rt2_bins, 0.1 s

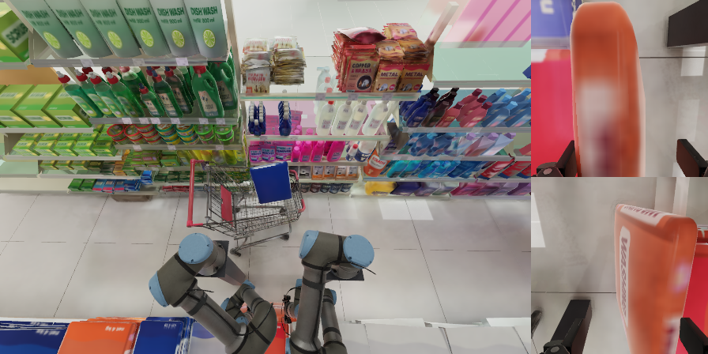R -199 -61 -857, 1 26 -97, -100 -1 -2, 88. L -240 154 -954, 14 -6 -99, 99 1 14, 87. Camera -178 13 740, 51 4 -86, 2 -100 -3

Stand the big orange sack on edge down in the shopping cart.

0 128 128 128 128 128 128 0 130 128 128 128 130 128 49
